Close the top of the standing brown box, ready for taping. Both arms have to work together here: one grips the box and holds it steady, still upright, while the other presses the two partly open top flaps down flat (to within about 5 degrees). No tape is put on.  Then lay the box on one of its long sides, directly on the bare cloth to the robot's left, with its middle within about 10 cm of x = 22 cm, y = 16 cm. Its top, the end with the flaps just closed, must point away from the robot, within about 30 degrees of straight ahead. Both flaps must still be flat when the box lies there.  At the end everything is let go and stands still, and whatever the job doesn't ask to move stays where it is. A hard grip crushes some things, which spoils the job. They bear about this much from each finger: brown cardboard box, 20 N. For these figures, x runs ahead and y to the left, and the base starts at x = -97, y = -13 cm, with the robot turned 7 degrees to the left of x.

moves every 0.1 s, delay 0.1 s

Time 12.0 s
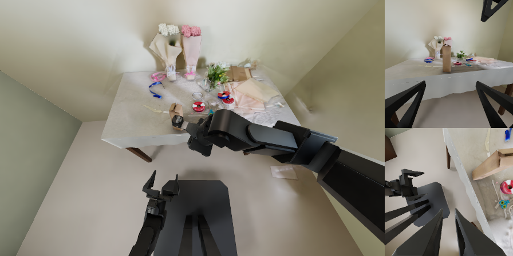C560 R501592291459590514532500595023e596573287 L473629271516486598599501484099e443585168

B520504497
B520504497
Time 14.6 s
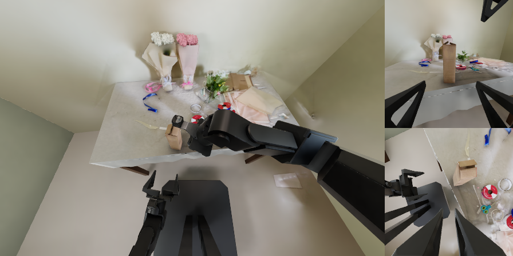C560 R501592291459590514532500595023e596573287 L473629271516486598599501484099e443585168

B520504497
B520504497
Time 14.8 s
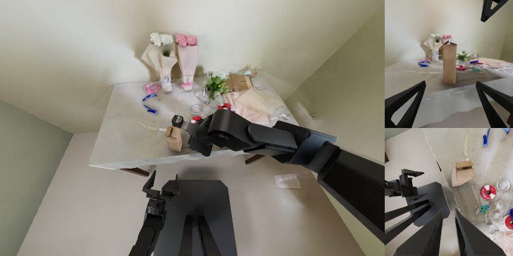C560 R501592291459590514532500595023e596573287 L473629271516486598599501484099e443585168

B520504497
B521504497
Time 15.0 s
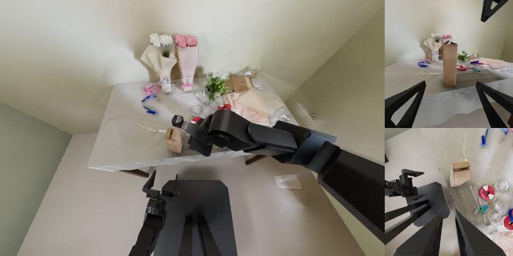C560 R501592291459590514532500595023e596573287 L473629271516486598599501484099e443585168

B521504498
B521504498
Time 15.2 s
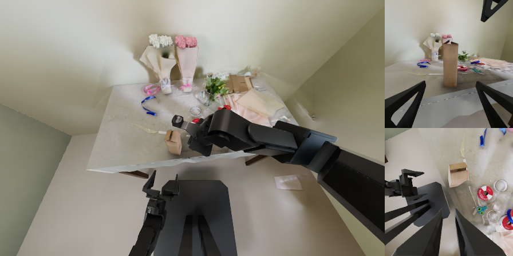C560 R501592291459590514532500595023e596573287 L473629271516486598599501484099e443585168

B521503497
B520503497
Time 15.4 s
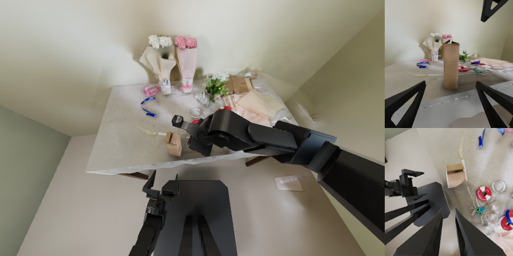C560 R501592291459590514532500595023e596573287 L473629271516486598599501484099e443585168

B520503497
B515503498
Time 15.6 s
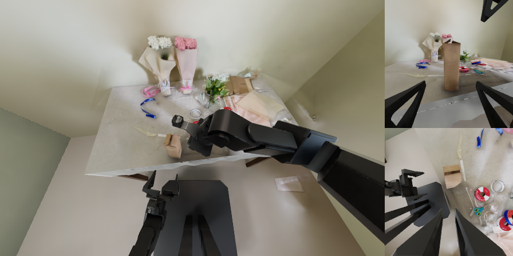C560 R501592291459590514532500595023e596573287 L473629271516486598599501484099e443585168

B510502499
B506501499
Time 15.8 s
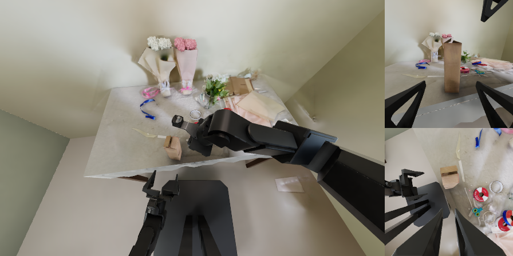C560 R501592291459590514532500595023e596573287 L473629271516486598599501484099e443585168

hold
hold
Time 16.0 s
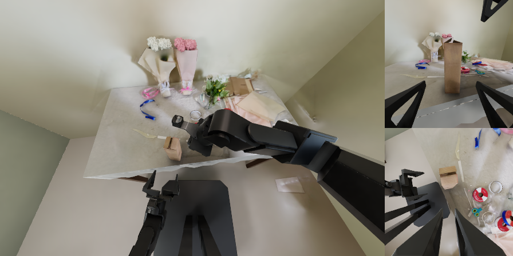C560 R501592291459590514532500595023e596573287 L473629271516486598599501484099e443585168

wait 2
L503498509
L506495517
